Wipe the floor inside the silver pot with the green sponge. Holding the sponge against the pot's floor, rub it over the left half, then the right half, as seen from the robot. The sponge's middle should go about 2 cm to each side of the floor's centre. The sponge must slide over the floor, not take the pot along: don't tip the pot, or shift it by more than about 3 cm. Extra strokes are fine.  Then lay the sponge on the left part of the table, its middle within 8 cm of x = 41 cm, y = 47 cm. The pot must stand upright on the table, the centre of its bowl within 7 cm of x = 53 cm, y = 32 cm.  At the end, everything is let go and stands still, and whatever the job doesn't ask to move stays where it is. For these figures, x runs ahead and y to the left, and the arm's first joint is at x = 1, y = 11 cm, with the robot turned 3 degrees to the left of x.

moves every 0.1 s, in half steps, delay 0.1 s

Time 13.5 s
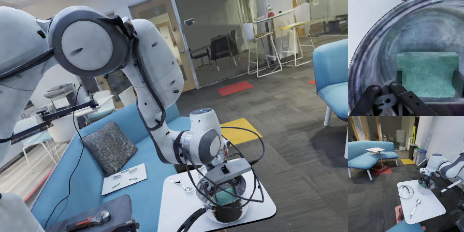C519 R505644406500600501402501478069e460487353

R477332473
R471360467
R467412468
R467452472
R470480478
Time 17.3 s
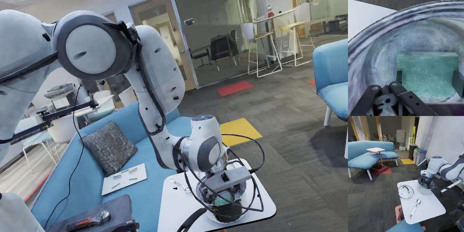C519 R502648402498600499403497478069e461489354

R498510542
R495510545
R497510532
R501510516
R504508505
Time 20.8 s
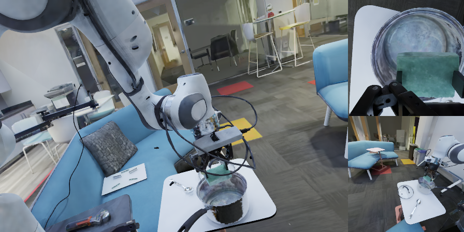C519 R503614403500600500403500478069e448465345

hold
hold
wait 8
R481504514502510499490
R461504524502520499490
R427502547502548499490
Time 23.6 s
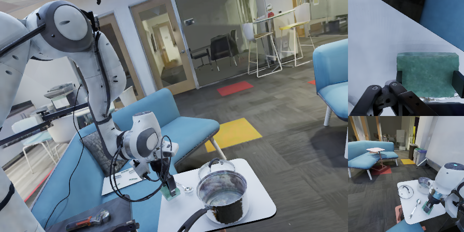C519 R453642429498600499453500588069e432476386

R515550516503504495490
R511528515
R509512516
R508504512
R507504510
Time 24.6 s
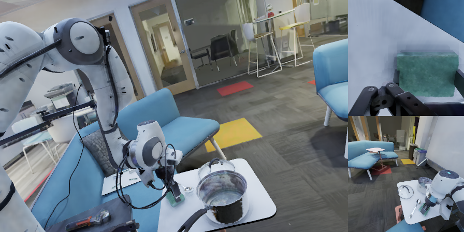C519 R455650431500600500455500589081e433484390

R500486500500500500505
R500466500
R500430500
R499394498
R493364492
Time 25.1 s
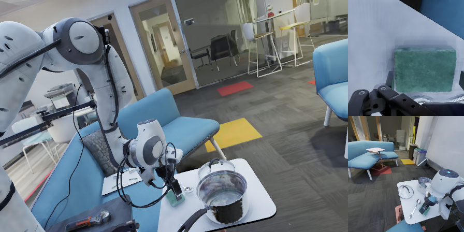C519 R456649432501600501455500589090e433484390

R486346481
R482358474495500504500
R481378470495498506500
R480418468495498506500
R480450468495496506500
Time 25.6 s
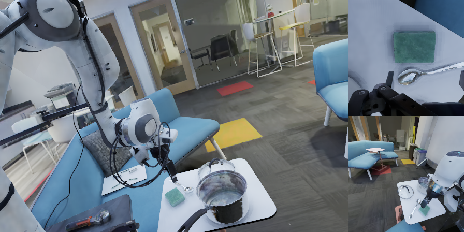C519 R457627435502600502456499590090e428468381

R483472470495496506500
R482484474497496505500
R485486477497496503500
R485484479497496503500
R489482485
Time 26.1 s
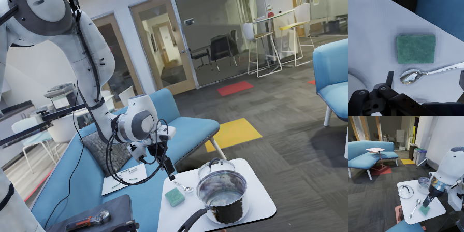C519 R456624433501600501456500590090e427464378

R493484490
R498488492
R499494496
hold
R501504502
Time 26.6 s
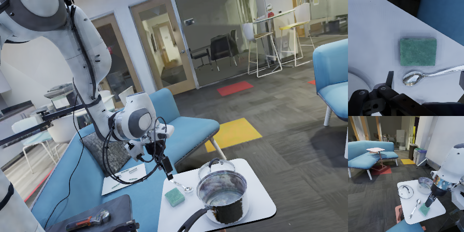C519 R455622431500600500455500589090e426462376

R501506504
R501506504
R501506504
R501506504
R501506504
R501506504
R501506504
R501504504
R501504504
R504502505
R504502505
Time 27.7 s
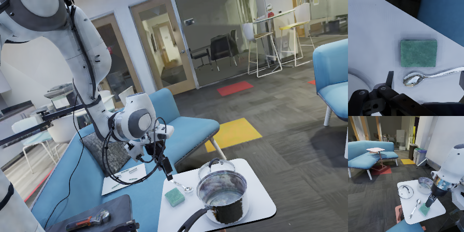C519 R454622431500600500455500589090e426462376

R504502505
hold
hold
hold
hold
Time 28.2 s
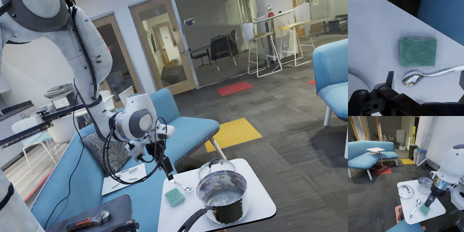C519 R455623431500600500455500589090e426463377

hold
hold
hold
hold
hold
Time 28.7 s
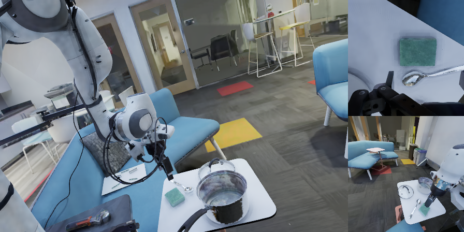C519 R455623431500600500455500589090e426463377

done
